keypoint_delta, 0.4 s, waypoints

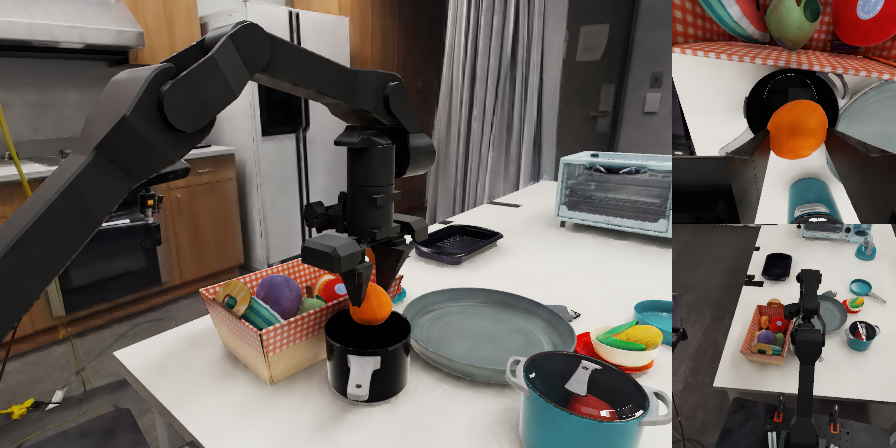R 36 241 511, -2 100 -3, 67 4 74, 45. Camera 367, -1 27 96, 100 3 0

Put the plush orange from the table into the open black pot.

R500523499503500503495500496
